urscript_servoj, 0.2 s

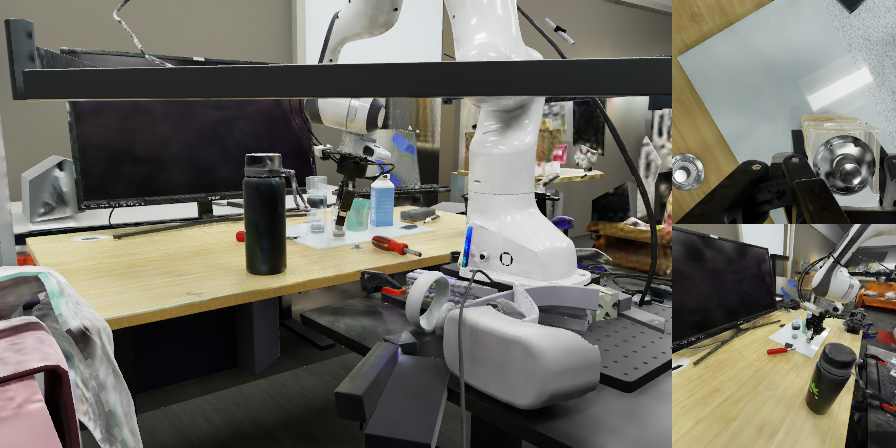R joints 19 20 -21 -138 53 155 70, 500 -23 53, 13 21 -97, 86 -51 1, 37. Camera -585 776 286, 80 -58 -18, -59 -81 0
servoj([0.3362, 0.3449, -0.3700, -2.4063, 0.9201, 2.7031, 1.2183])
rq_move(147)

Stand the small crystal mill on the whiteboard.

servoj([0.3376, 0.3379, -0.3707, -2.4129, 0.9184, 2.7023, 1.2198])
rq_move(255)
